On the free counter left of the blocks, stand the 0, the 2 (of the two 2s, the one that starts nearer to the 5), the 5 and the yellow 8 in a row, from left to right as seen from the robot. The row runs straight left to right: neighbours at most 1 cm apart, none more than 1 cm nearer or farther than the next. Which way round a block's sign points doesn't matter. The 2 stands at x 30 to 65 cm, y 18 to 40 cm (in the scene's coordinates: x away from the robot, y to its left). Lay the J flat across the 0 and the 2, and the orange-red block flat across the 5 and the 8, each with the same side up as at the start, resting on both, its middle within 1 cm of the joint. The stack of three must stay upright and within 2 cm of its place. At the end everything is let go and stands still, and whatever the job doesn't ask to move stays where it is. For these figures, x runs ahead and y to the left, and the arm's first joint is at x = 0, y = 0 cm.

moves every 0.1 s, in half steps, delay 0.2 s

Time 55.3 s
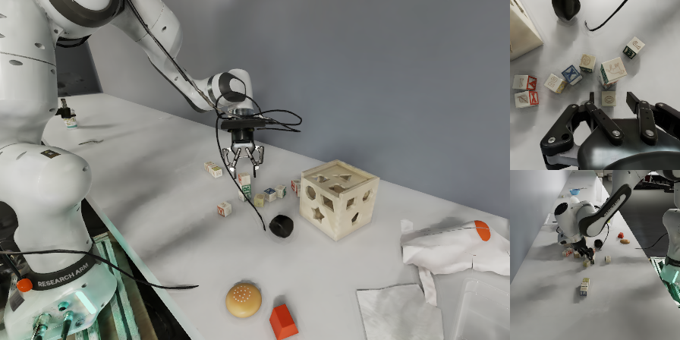C527 R489603434503589455400501494060e417481388

R496498499
R497498497
R497498497
R497498497
R497498497
R497498497
R497498497
R497498497
R497498497
R497500497
R497500497
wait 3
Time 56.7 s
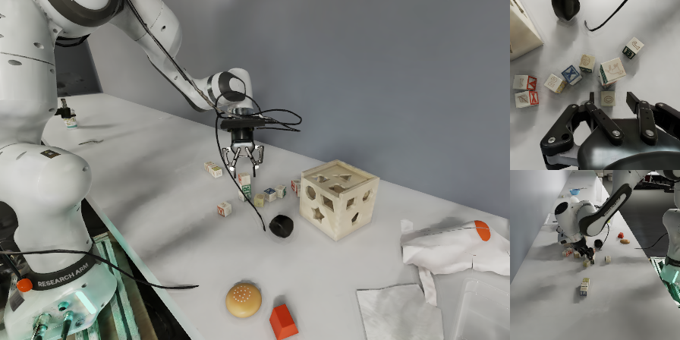C527 R489603433503589455400500494060e417481388

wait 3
R504516504
R507528507501498501500
R507528507
R509538508
R510544512
R510546512
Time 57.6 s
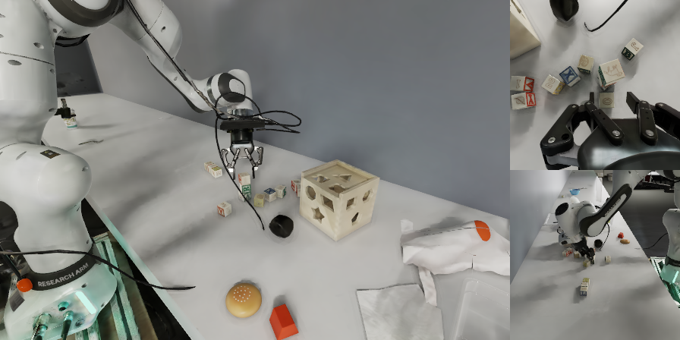C527 R488604433502589455400500494060e417481388

R510540512
R508538512
R508536512
R506536511
R506532511
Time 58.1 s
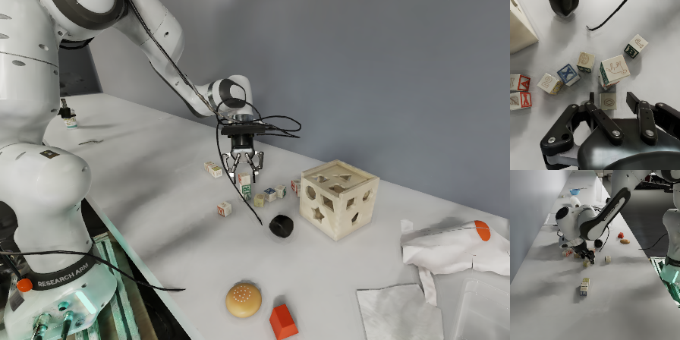C527 R488608432503589454400500493060e418482390

R505532510
R502532510
R503528511
R503524511
R505522513
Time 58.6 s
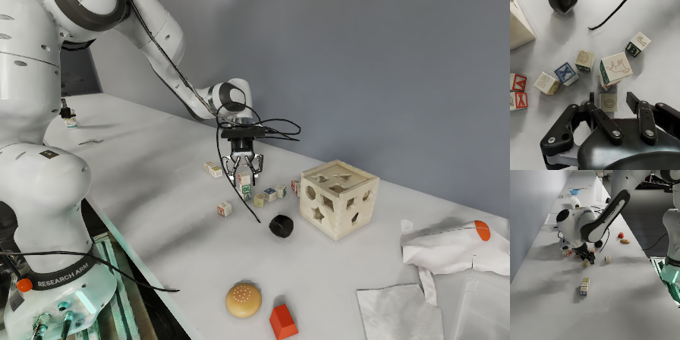C527 R488610432503589454400499492060e418483390

R506520514
R506520514
R506520514
R503518511
R503514508
R503506506
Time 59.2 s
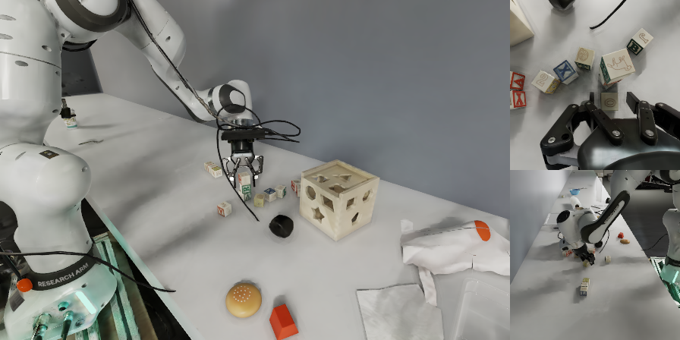C527 R488612432503589455400500492060e418483391

R503500506
R503496506
R504494504
R503496503
hold
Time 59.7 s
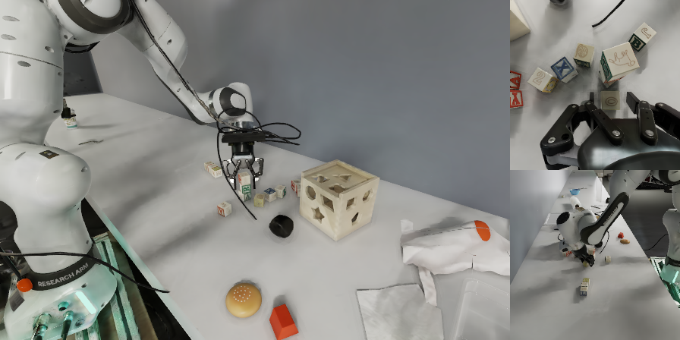C527 R488614433503590456400500493060e419484392

hold
hold
hold
R499500499497500500460
R499500499497500500460
R499498499499500499460
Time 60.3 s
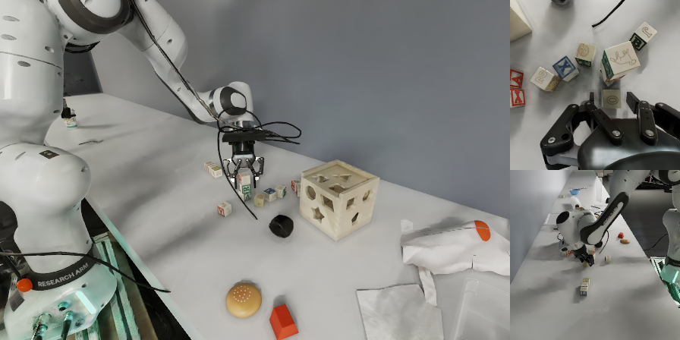C527 R489613434503590456400500493058e419484392

R499498499499500499460
R498496496500500500464
R498496496500500500470
R493476502500498500470
R490456507500496500470
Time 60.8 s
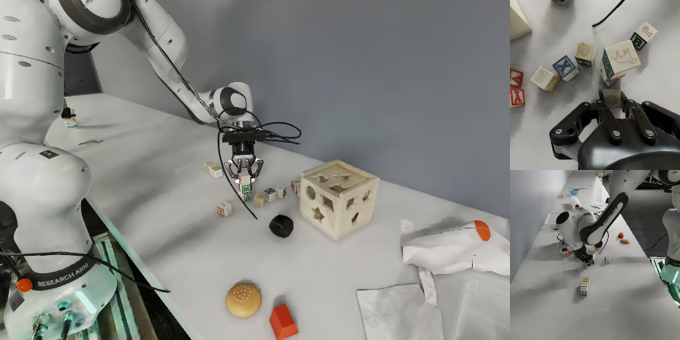C527 R489614434503590456400500493030e418484392

R474448528500490500490
R458444545500484500490
R445452559499480499490
R439460563499476499490
R441468563497474497490
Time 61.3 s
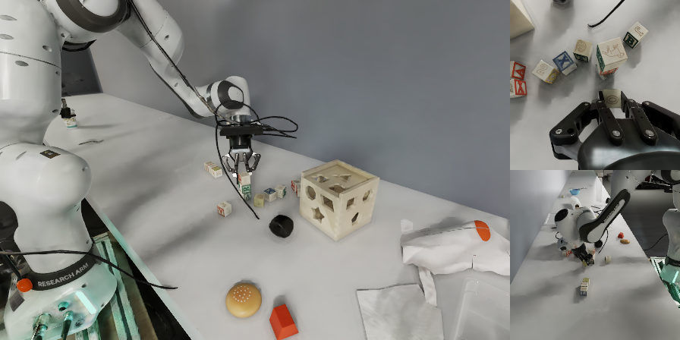C527 R485609439504590457400499490030e417483391

R446472561498474496490
R450474560498474496490
R451474558498474496490
R453476560498474496490
R451478561498474496490
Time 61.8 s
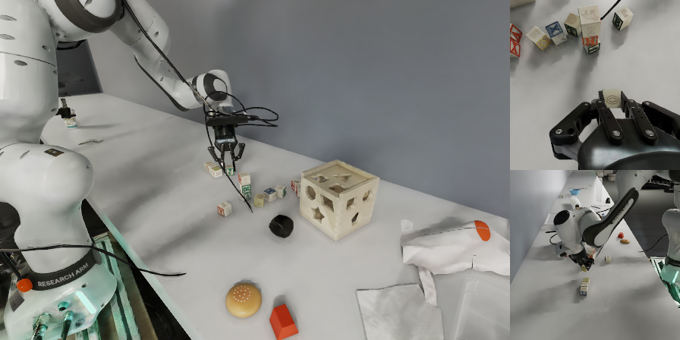C527 R472605452509590458403499476030e412482393

R453482563497472497490
R453484565496472496490
R456488568496472496490
R457494569496472496490
R457498572496472496490
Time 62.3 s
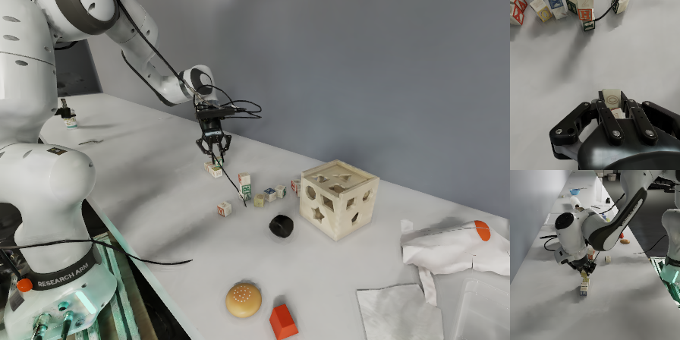C527 R461601465515591460408499462030e409483395

R457500572497474494490
R457504572497474494490
R457506572497474494490
R461516568497476494490
R471524560497478494490
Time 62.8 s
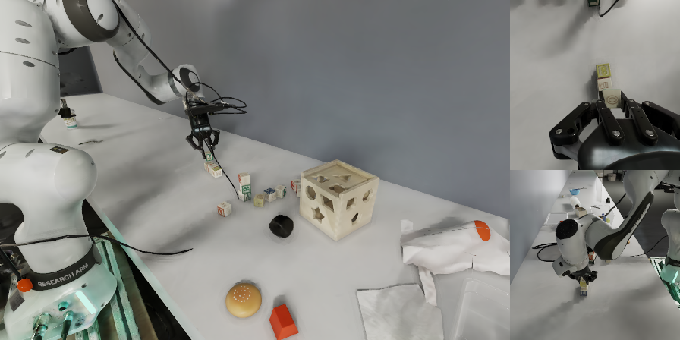C527 R448602479521591464415499447030e405487400

R483526547497482494490
R498532526497486494490
R509534511497490494490
R514532502498494496490
R514528502501494496490
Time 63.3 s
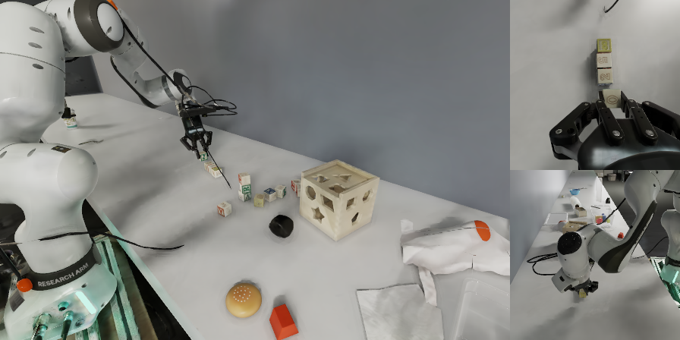C527 R442606486524590464419498441030e403490405

R516524504503494497490
R516518507504494496490
R514518505504494496490
R516520504504494496490
R514522502504494496490
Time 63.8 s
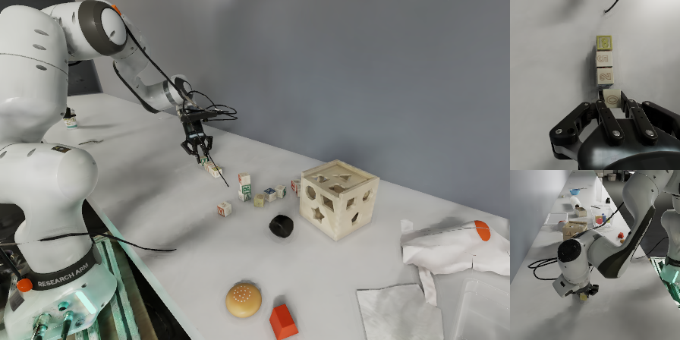C527 R442610485525589462419497441030e403492407

R516522501504494496490
R513518501504494496490
R513512501504494496490
R513508501506494497490
R511506502506496497490
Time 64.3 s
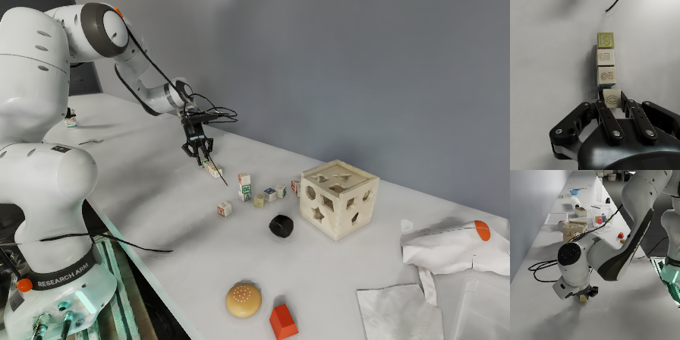C527 R443613485525589462420497440030e403493408

R513506501506496497490
R511506500506496497490
R510504498504496496490
R506502497
R503502494
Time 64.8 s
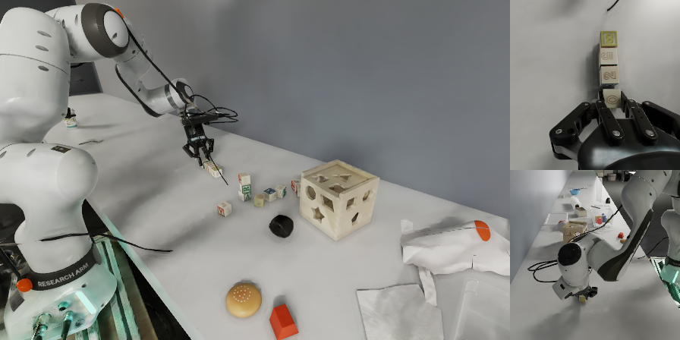C527 R444613485526590464420498440030e403493408

R500502494
R500500494
R500500494
R498500496
hold
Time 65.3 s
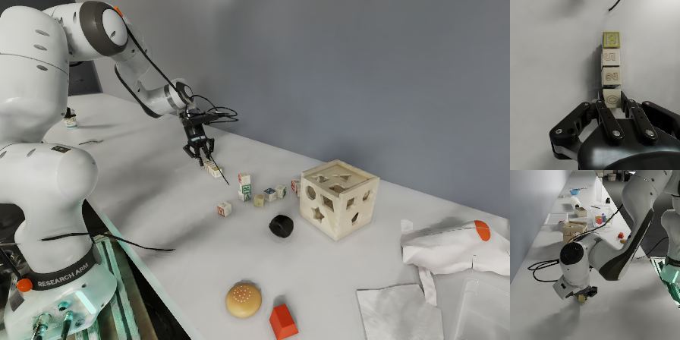C527 R444613485527590465421500438030e403493407

hold
hold
hold
hold
hold
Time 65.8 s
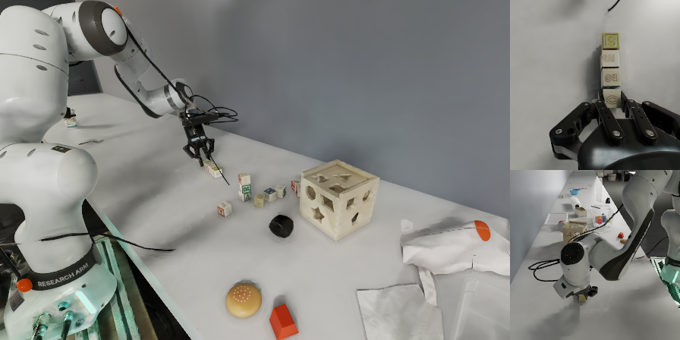C527 R445613485527590465421500439030e403492407

R497500500499500501530
R497500500499500501530
R496500502499500501530
R499496504500500500521
R500470506501502501512
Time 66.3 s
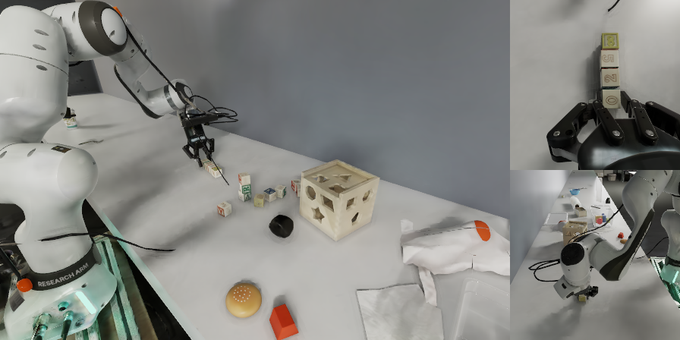C527 R444614484527589465421500439048e403492407

R502448504
R509428487504514504500
R514414467506524505500
R521420440509534508500
R523434420509538511500
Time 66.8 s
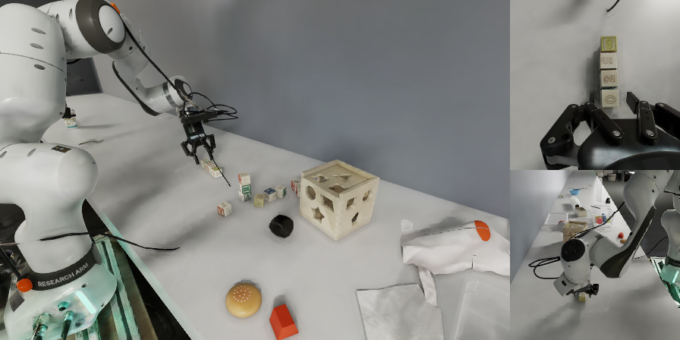C527 R445608484527590466419502442060e404489404

R522450403510540512500
R520462396512542511500
R518470396513544509500
R516476400516544509500
R516480406519544509500
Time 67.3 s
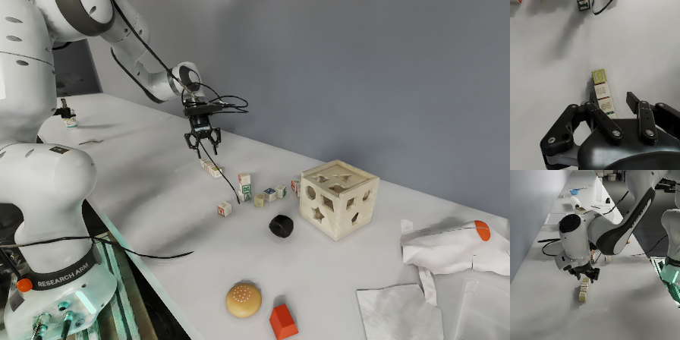C527 R451600471517592465408501460060e406482394

R518482407520544508500
R519484409521546506500
R519486409523546505500
R518488410524546503500
R518488410524546503500
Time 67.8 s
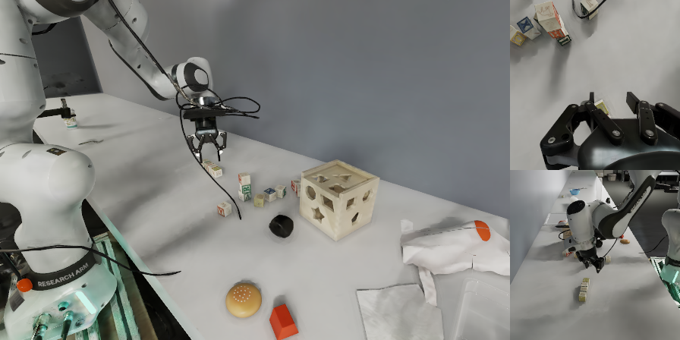C527 R457597454505595469401501487060e408475380

R518490413523546502500
R520490414524548501500
R521492416523546499500
R521494416524546498500
R523494417523546496500
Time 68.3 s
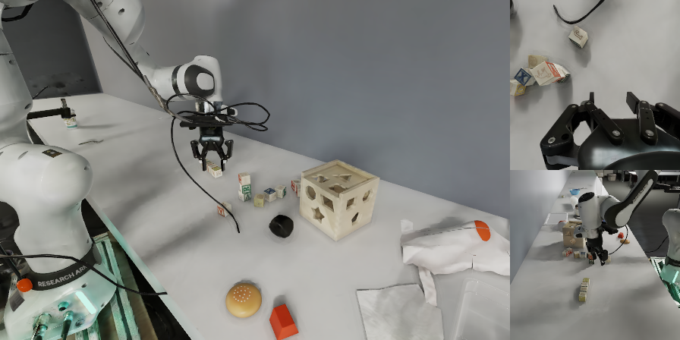C527 R463597436498598478401502516060e408470365

R524496416521544495500
R528498414520542494500
R531498417518540492500
R526496440515528492500
R524498448512524492500
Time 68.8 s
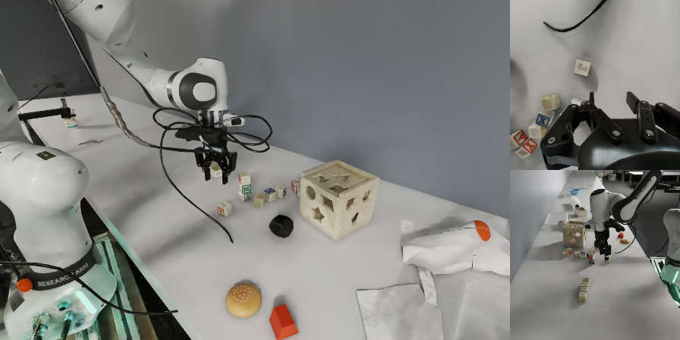C527 R468599418495599490411500546060e406469350

R521498457510520493500
R524500460508520491500
R524500462508516491500
R524502468507514493500
R522502474507512493500
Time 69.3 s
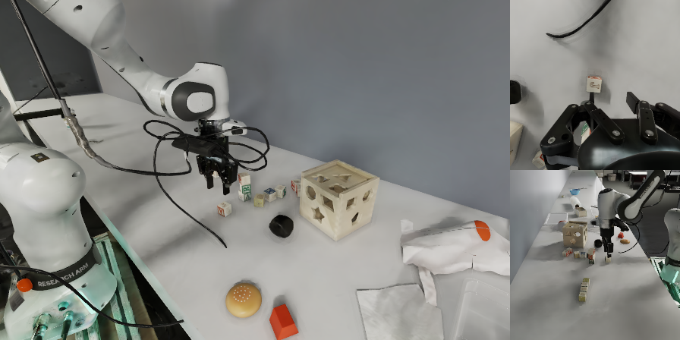C527 R470601410496600495418500557060e404468343

R521502481505510494500
R521502484504508493500
R521502484504508493500
R522504482504508493500
R521502484503508494500
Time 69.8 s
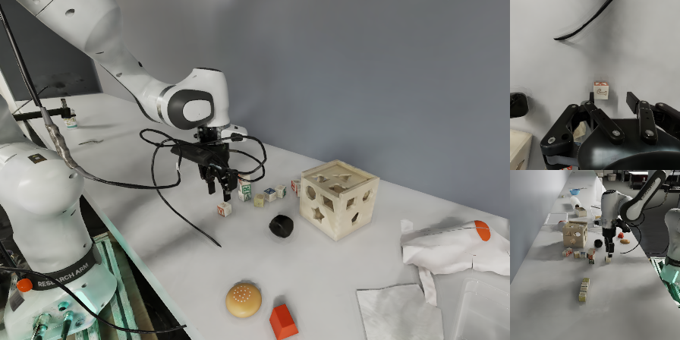C527 R471603406498600498422499562060e403468341

R519498488503504494500
R520494494
R520492496
R520490496
R520490496
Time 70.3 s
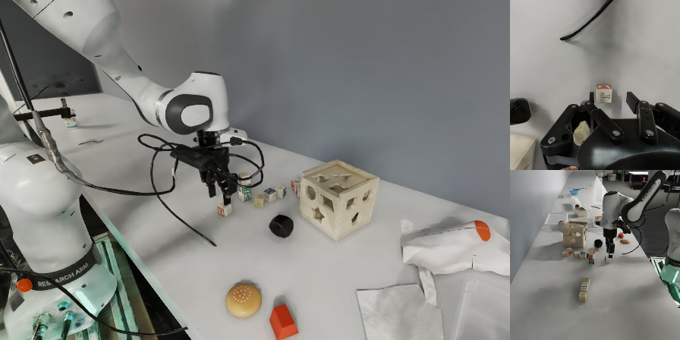C527 R472605405498600499423499564060e403469341

R517492497
R511492497
R507494498
R504496501
hold
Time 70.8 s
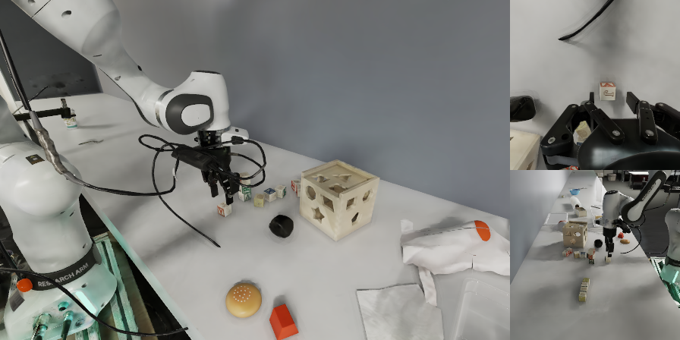C527 R474604404500600500424501565060e403469341

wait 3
R503514503499502501500
R503528506
R503528506499504501500
R503538506
R500540506
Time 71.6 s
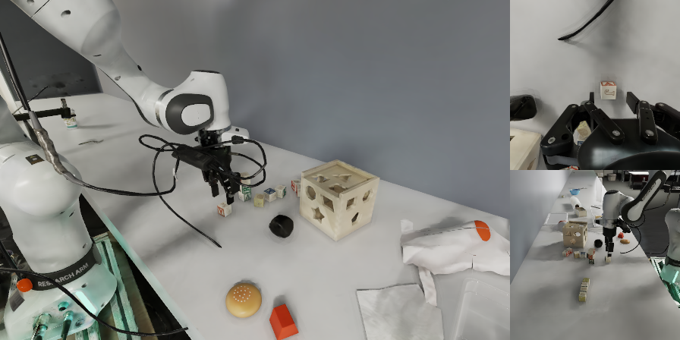C527 R474604404501600500424501565060e403469341

R500540506
R497534506
R493532507
R493530507
R490530507
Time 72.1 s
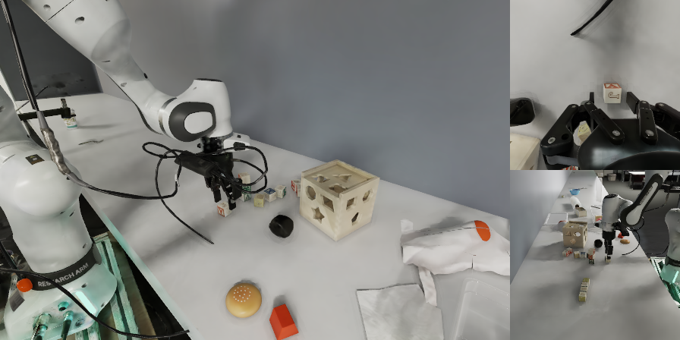C527 R475609404502600498424502565060e406468345

R490526507
R489524506
R489524503
R489520503
R489518503
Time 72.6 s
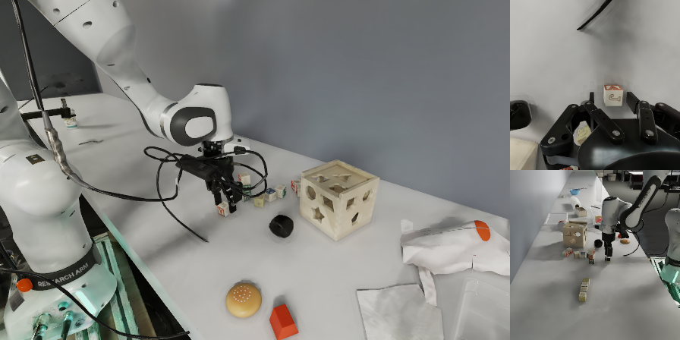C527 R475612404502600498425503566060e407469348

R490514505
R489514506
R489512506
R489512506
R492512503
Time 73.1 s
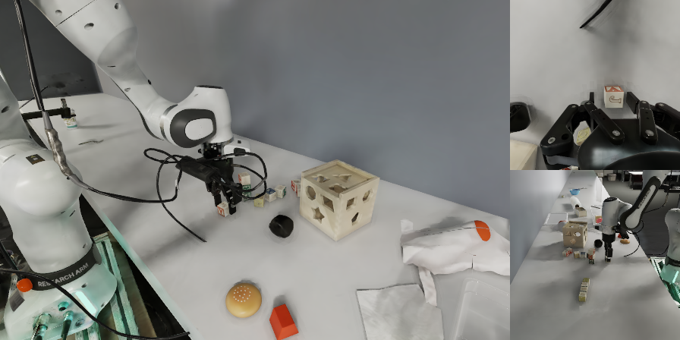C527 R475613404502600498425502566060e408469349

R496508502
R500504500
hold
hold
hold
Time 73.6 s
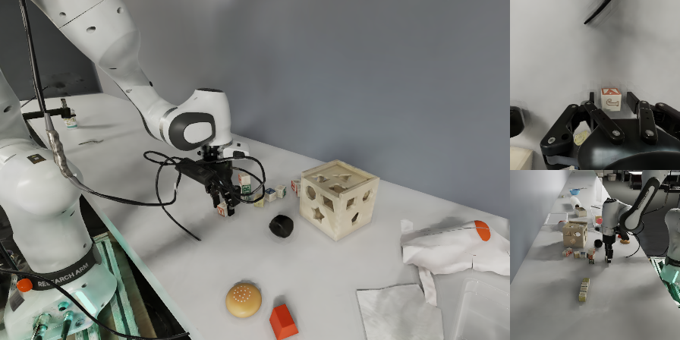C527 R474614404500600499425501566060e409469350

hold
hold
R501498501500500500460
R501498501500500500460
R501498501500500500460
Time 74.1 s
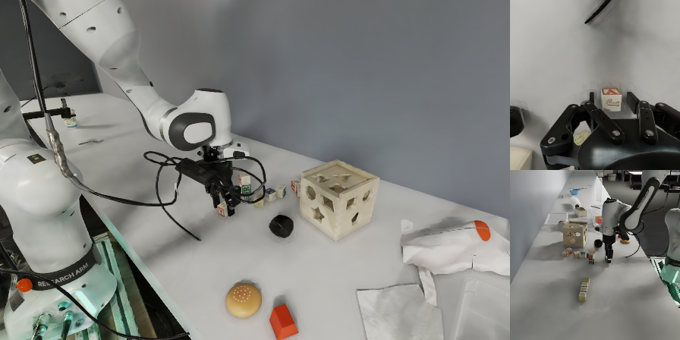C527 R474614404500600499425501566058e409469350

R501498501500500500460
R500498500500500500464
R500496500500500500470
R499478507500500500470
R496458513500500500470
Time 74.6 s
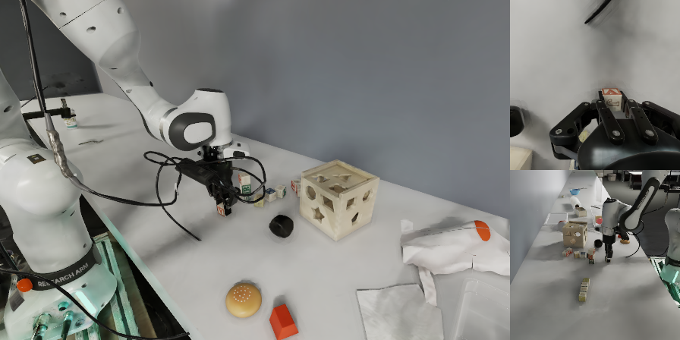C527 R474614404500600499425501566030e409469350

R486452539500502500490
R474452558499504501490
R464460573499508501490
R459468582496510502490
R461476583494512503490
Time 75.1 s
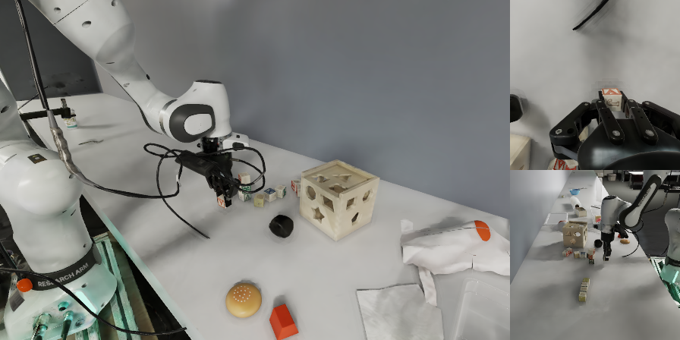C527 R473609410501600502424500565030e407469348

R463480583494512503490
R468486582493512502490
R469492580492512503490
R470496582492512503490
R472498583492512503490
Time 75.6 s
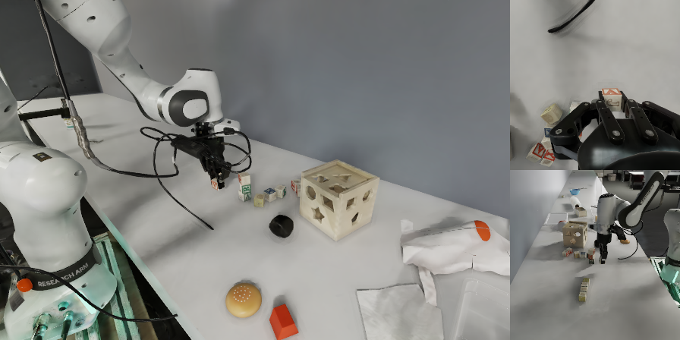C527 R466604427501600503427499568030e406468351

R472498583490512502490
R472498583490514502490
R470500585492514503490
R470500585492514503490
R472500586492512503490
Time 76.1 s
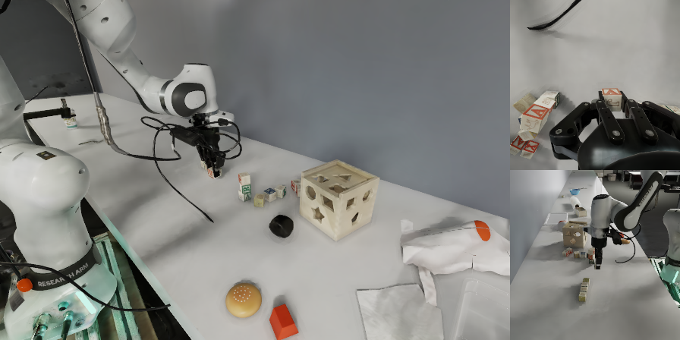C527 R460602445501600503430498571030e407470361

R472502586490512502490
R471502587490512502490
R471504587490514502490
R469506589492514503490
R471506587492512503490
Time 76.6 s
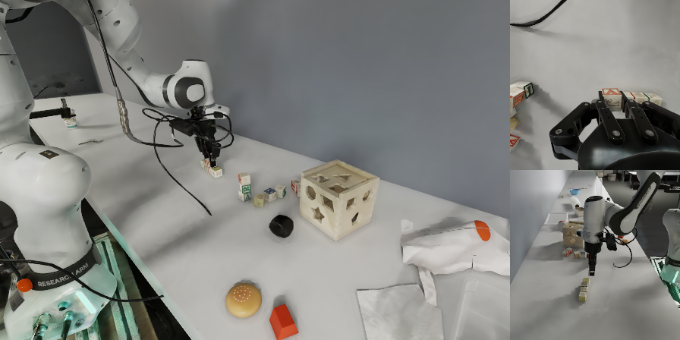C527 R455600460501600503432498574030e408471369

R472510583493512502490
R476510573492512500490
R479512560490510502490
R484510537492510503490
R488516527492508503490
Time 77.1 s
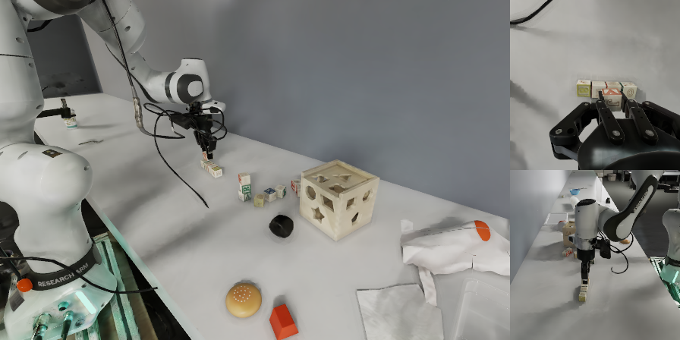C527 R450600476501600503435498576030e408475379

R491520519493508502490
R489522515493508502490
R486522515493508502490
R489518512493508502490
R490520507493508502490
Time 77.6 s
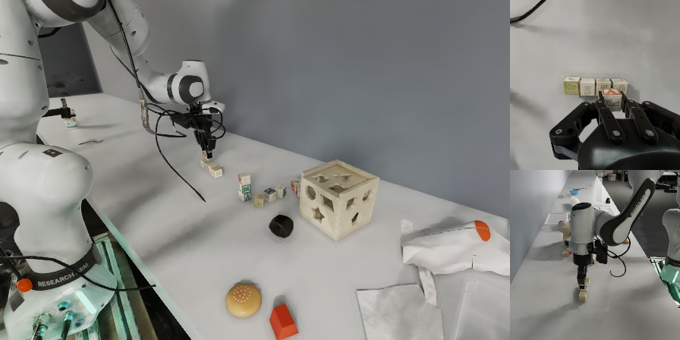C527 R448602481501600502436499577030e409477384

R492522500494506500490
R493524496494506500490
R494522495496506502490
R496518496496506502490
R494512497497506500490
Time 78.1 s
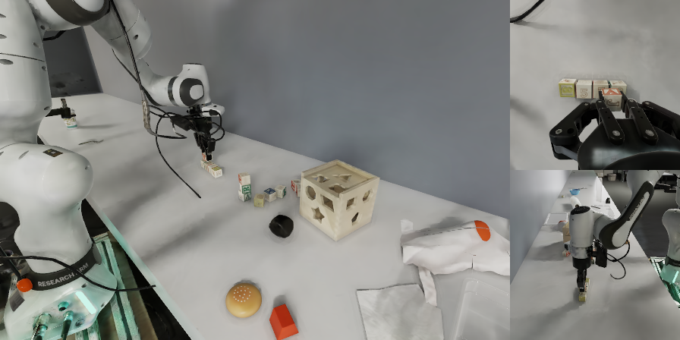C527 R447605482500600501436500577030e409478387

R496510499497506500490
R496508499497506500490
R496508499497506500490
R496508499
R499506499
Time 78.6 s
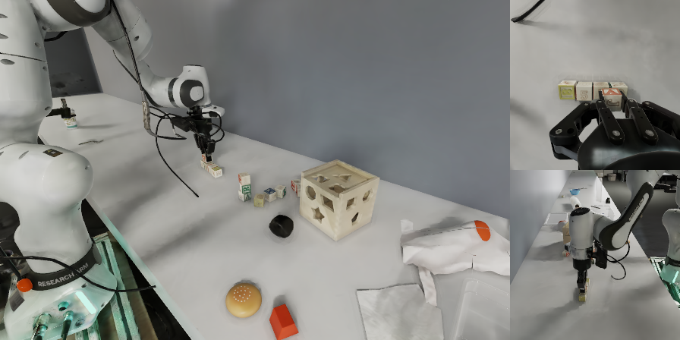C527 R447606482500600500437500578030e409479387

hold
R504502498
R504502498
R503502497
R503502497
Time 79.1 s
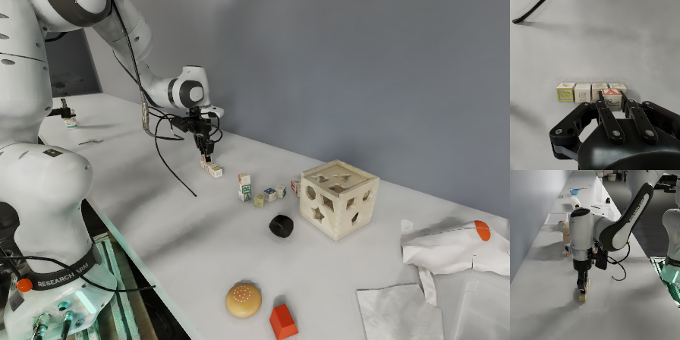C527 R446606482500600500439500579030e409479388

R503502497
R503502497
R503502497
R503502497
R503502497
R503502497
hold
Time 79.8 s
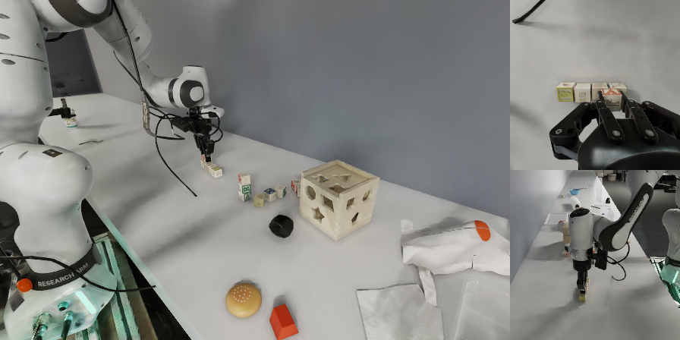C527 R446607482500600500439500579030e409479388

hold
hold
R500502497500500500530
R500500497500500500530
R500500497500500500530
R499496499500500500521
